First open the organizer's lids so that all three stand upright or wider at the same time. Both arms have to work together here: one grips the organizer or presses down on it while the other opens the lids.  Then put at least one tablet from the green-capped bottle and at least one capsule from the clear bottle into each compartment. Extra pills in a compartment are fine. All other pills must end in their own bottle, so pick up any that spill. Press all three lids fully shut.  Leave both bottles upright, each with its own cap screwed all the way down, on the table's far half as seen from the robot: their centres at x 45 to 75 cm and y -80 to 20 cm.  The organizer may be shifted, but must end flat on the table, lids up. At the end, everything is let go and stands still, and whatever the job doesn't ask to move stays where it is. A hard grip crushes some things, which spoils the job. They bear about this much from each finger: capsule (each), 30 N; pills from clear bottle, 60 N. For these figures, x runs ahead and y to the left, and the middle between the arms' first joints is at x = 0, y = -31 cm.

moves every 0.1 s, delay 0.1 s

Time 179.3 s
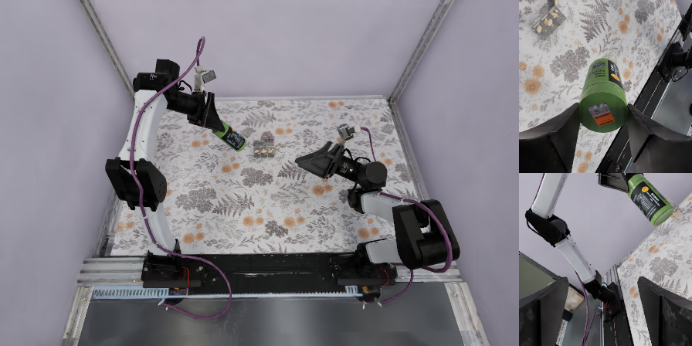C560 R527671360409474532500576565076 L469673392578560518557446438049

L464533516499498520490
L470529514499499516490
L467532516499498518490
L464535517500498520490
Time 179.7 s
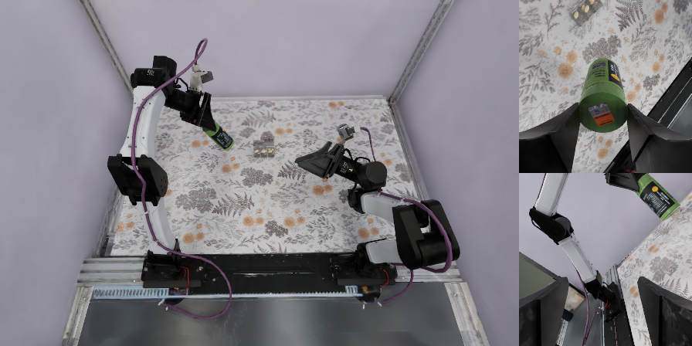C560 R527671360409474532501577564076 L461678397565572523567459439049

L470530515500499516490
L466532518500498518490
L463533521501498520490
L468529519501498517490
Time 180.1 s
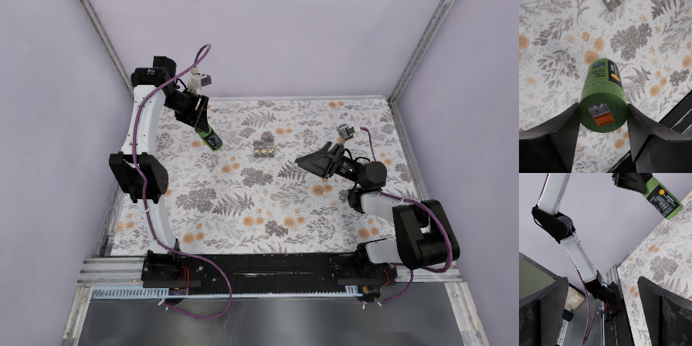C560 R527671360409474532501577564076 L453683400551582526575472441049

L465532522502498519490
L463534525503498521490
L468531522503499517490
L466536524501499515490
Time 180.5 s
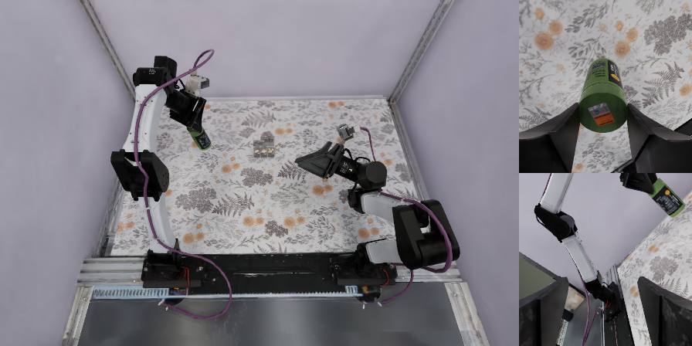C560 R527671360409474532501577564076 L445688405535589531581488443049

L464540524500499513490
L462543524499499512490
L460548524498500509490
L461549524498501506490
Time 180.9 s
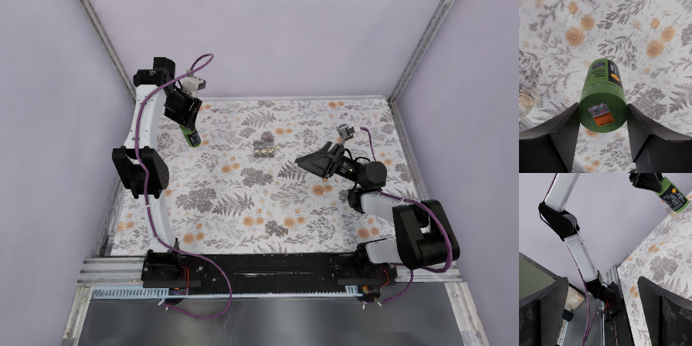C560 R527671360409474532501577564076 L437693411523591534584499445049

L461550525498502504490
L471542518497503502490
L474542516497503502490
L479538514498504501490
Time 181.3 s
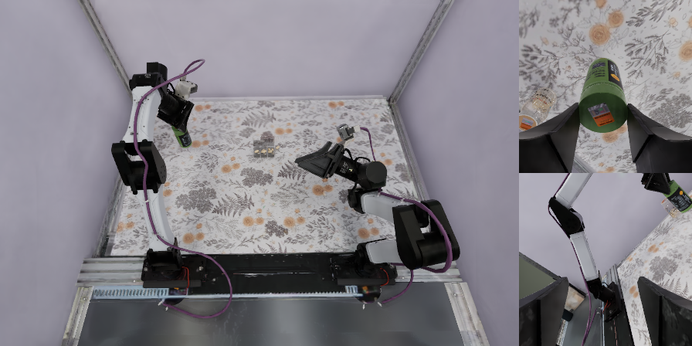C560 R527671360409474532501577564076 L427702416520592534584502446049

L479535515499504501490
L481532512499503500490
L484531510499503500490
L488529508499503499490
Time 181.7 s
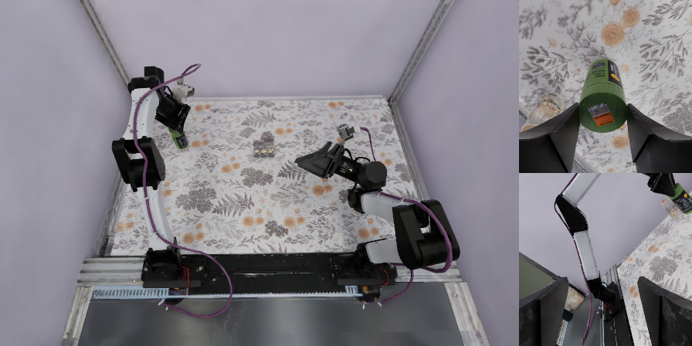C560 R527671360409474532501577564076 L422708419519592533584503446049

L490528507499503499490
L491530504497503499490
L492533502496503499490
L493534500495503498490
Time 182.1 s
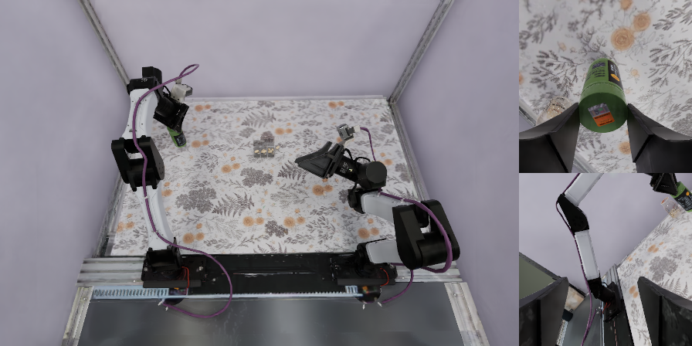C560 R527671360409474532501577564076 L420709422518592536584505446049

L494533500496502498490
L494532499496502498490
L495531498496502498490
L496528498496502498490
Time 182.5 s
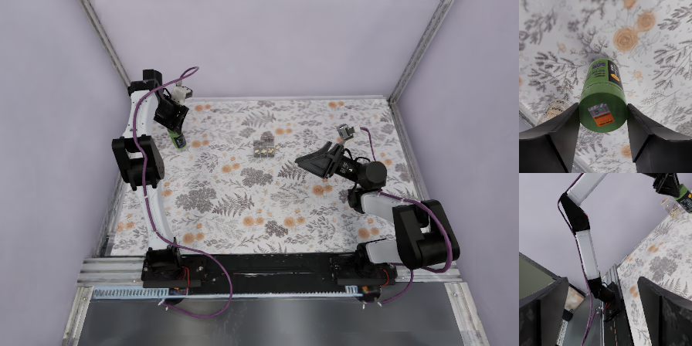C560 R527671360409474532501577564076 L420713423518592535584505446049

L496525498496503498490
L496524498496503498490
L496524497496502498490
L496523497496502498490
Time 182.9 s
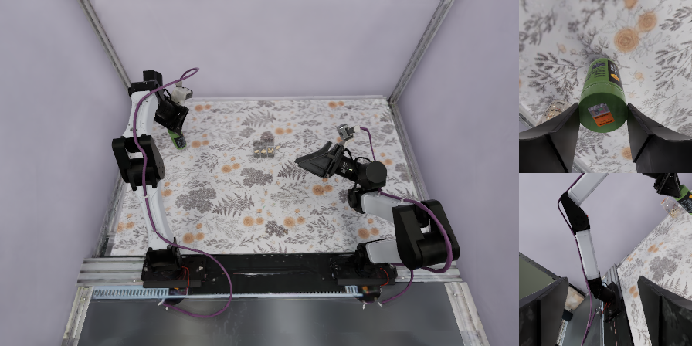C560 R527671360409474532501577564076 L420713423518592535584505445049

L496523497496502498490
L497521497496502498490
L499515497497502499490
L501506499
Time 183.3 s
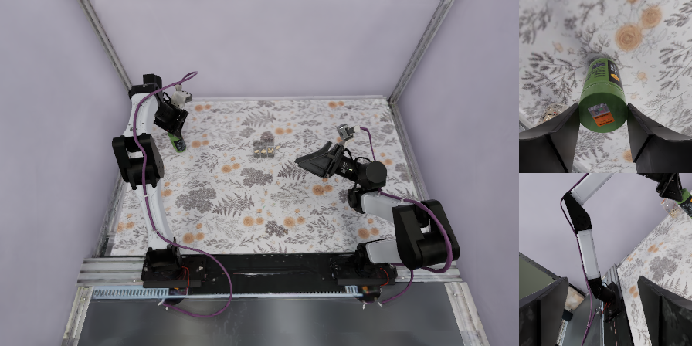C560 R527671360409474532501577564076 L418718422519593533583502445049

L503501499
L502501499
L502500499
L502501499
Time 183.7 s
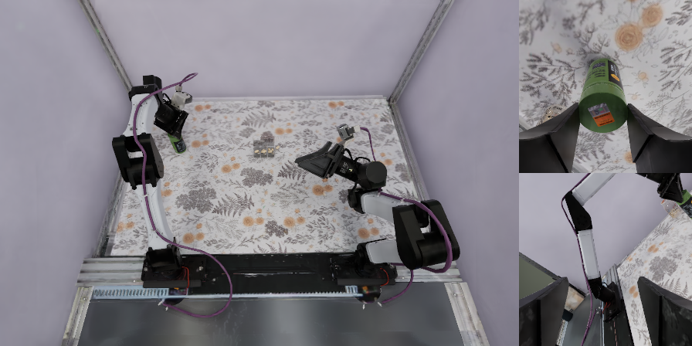C560 R527671360409474532501577564076 L418719422520593532583502444049

L502501499
L502501499
L502501499
hold
R498509509504497494496
R497517518507494487500
R496525526510491481491
R495526529512488478494
R495529526513486476491
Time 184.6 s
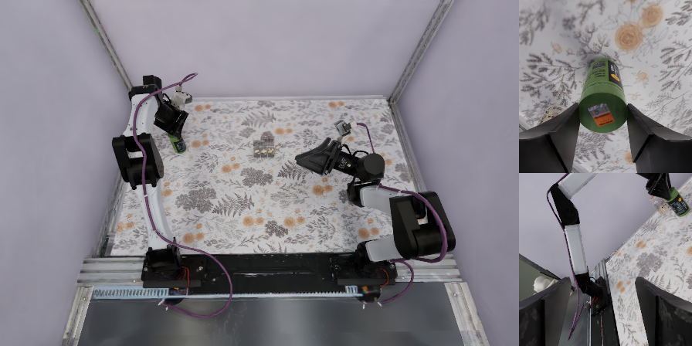C560 R527676366406481529507573568069 L418719422520593532583502444049

R496533524512485475495
R496536523511484474491
R497538523509484475494
R497541521508484475491
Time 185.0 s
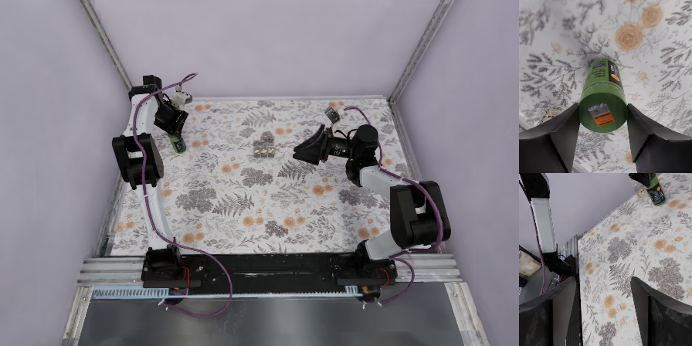C560 R526681376402499520516558580059 L418719422520593532583502444049

R497544518506483475495
R497545516506482475491
R497543515507482475494
R497542514508482474491
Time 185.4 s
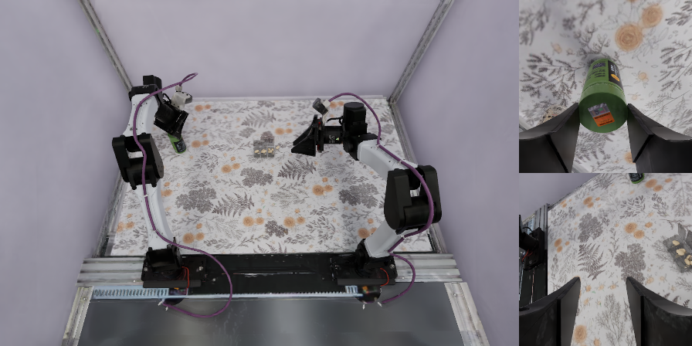C560 R526690387403520513521545587049 L418719422520593532583502444049

R497541512507483474495
R499539509507484475491
R499535509507485476494
R498531512507485477491
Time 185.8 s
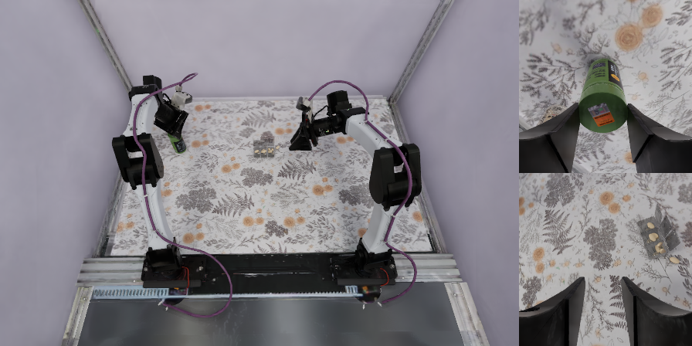C560 R526701396410544504519529594039 L418719422520593532583502444049

R497529515508486478495
R497529517508486478491
R497530516507487478494
R497529518507487478500
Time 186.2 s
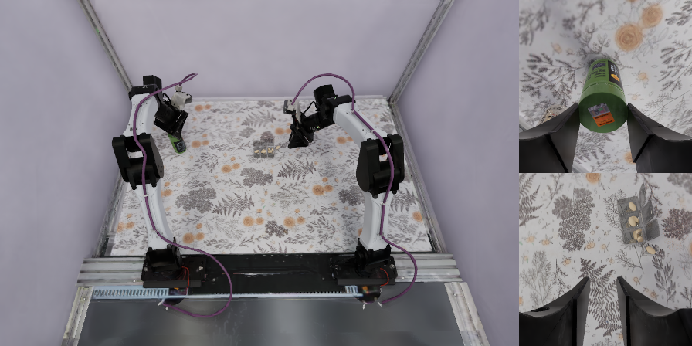C560 R526710403422563501513514598029 L418719422520593532583502444049

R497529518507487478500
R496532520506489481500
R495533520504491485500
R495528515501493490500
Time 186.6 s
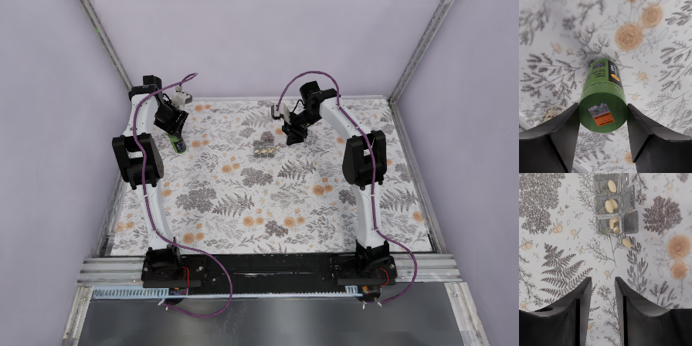C560 R525718412438578502504501600027 L418719422520593532583502444049

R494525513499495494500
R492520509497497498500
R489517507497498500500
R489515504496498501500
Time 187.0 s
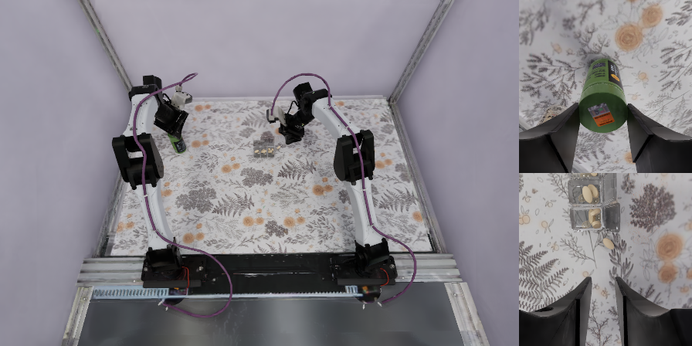C560 R525726419444583503501498600027 L418719422520593532583502444049

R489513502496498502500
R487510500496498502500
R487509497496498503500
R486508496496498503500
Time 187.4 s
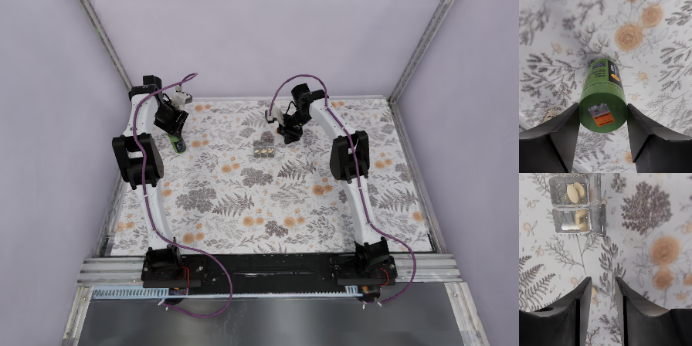C560 R525731422445584503501498600027 L418719422520593532583502444049

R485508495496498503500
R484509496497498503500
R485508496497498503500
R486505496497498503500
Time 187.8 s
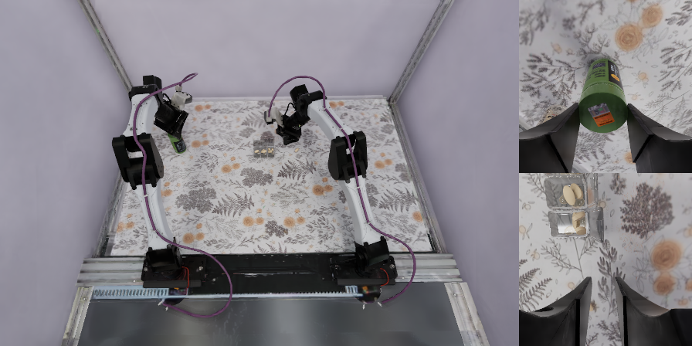C560 R524733423445584502501498600027 L418719422520593532583502444049

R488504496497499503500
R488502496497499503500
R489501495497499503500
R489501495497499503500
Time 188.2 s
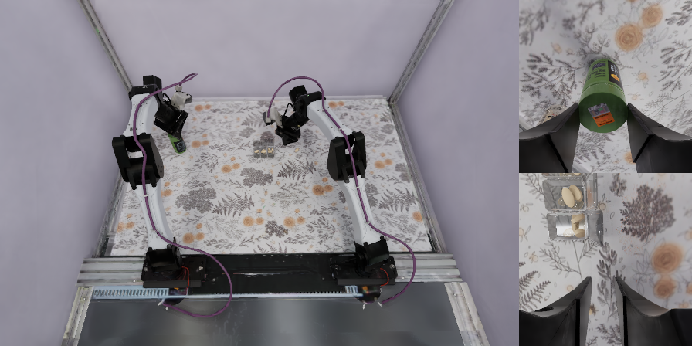C560 R523733423445584502500498600027 L418719422520593532583502444049

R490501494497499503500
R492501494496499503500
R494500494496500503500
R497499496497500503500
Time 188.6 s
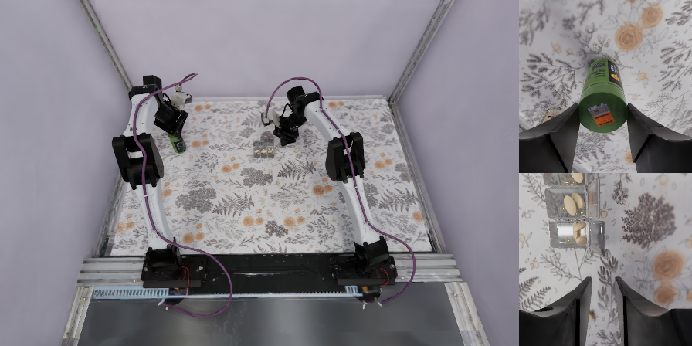C560 R521734423445583501499499600027 L418719422520593532583502444049

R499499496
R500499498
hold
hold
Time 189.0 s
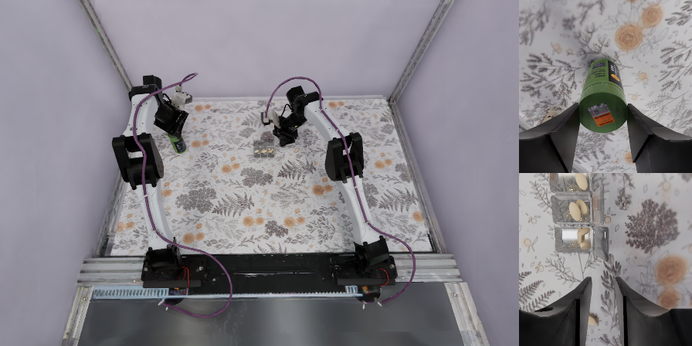C560 R520734422443582499499501600027 L418719422520593532583502444049

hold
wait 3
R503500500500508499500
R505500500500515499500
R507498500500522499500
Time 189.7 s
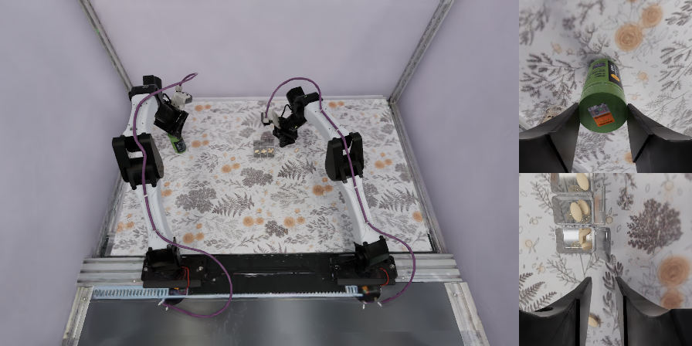C560 R520736420443582497501504600027 L418719422520593532583502444049

R507484510505526499500
R507477518508528499500
R508480520509529499500
R509483519508530498500
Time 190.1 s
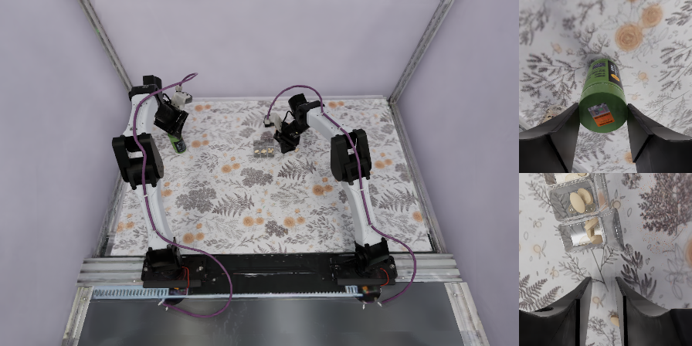C560 R523738417445583505523510597027 L418719422520593532583502444049

R510484517507531498500
R509482518508531498500
R508481518508531498500
R508481517508531498500
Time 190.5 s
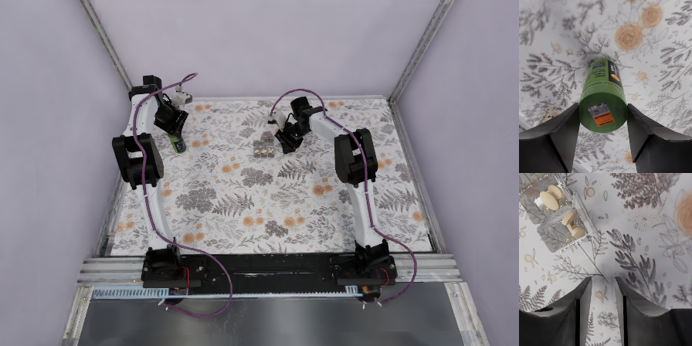C560 R526739417450585517548511587027 L418719422520593532583502444049

R507480516508530498500
R508481514508530498500
R508481514508531498500
R509481514508531498500
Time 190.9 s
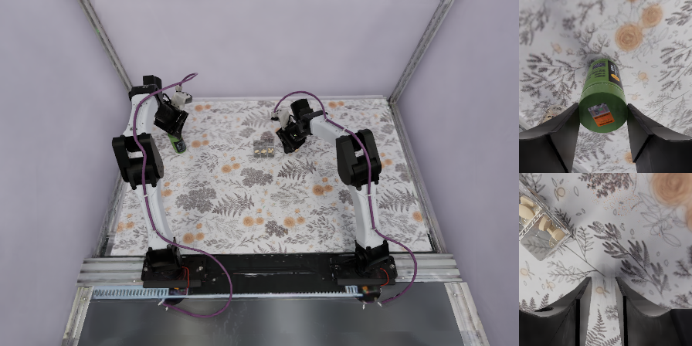C560 R528739417458586528569510572027 L418719422520593532583502444049

R509481514508531498500
R510481514508531497500
R511481513508531497500
R511481512508532497500
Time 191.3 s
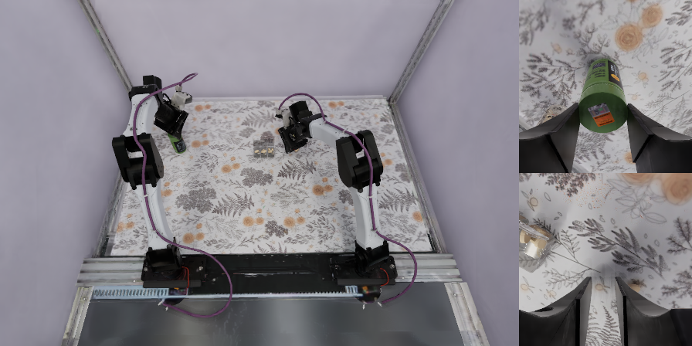C560 R529739417469587537585509551027 L418719422520593532583502444049

R512481511507532497500
R512481511507532497500
R513481511507532497500
R514481510507532497500
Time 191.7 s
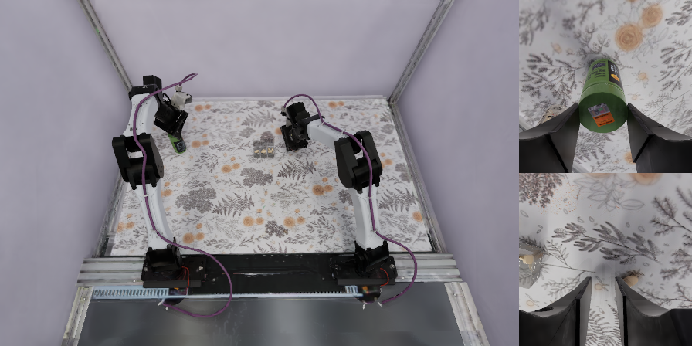C560 R531740417481588543596508527027 L418719422520593532583502444049

R514481509507532496500
R514480509507532496500
R514480510507532496500
R514479512507532496500
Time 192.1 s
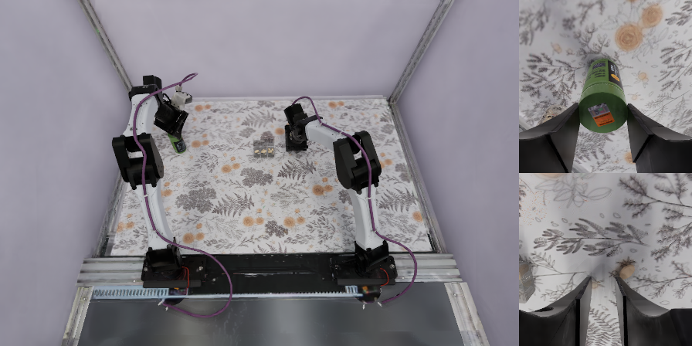C560 R533740416494590544600506501027 L418719422520593532583502444049

R514480513507532496500
R515485511506532495500
R516492507504531494500
R517498504502531493500
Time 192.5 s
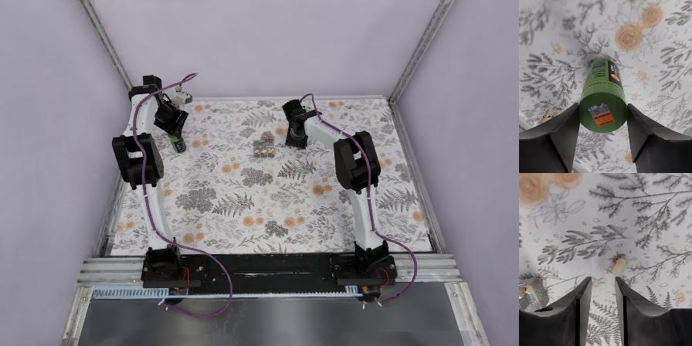C560 R535735418506589546596507474027 L418719422520593532583502444049

R517500502501531493500
R515498503502524493500
R513497503504516493500
R511495503504509492500
